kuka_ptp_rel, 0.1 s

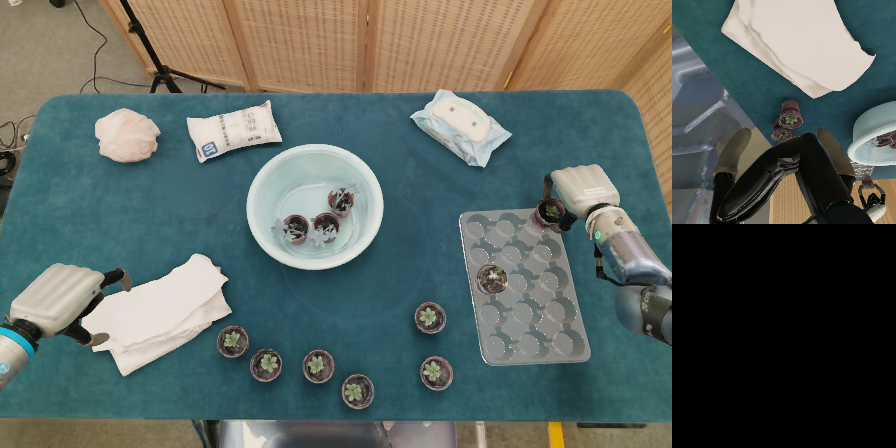R joints 48 -76 1 -57 -53 28 -5, 517 -433 88, -1 26 -96, 100 2 -1, 50, tips -20 91 123, -36 132 143, -29 81 87, -42 78 75, -55 82 61. L joints 2 -58 -56 -105 127 3 -29, 359 327 177, -18 -49 -85, 94 -33 0, 68, tips 33 80 127, 49 138 137, 46 76 89, 53 76 66, 69 76 56. Camera 209 -26 859, 37 0 -93, -6 -100 -2

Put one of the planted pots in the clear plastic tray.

R: GRIP(38.5)
L: GRIP(73.7)
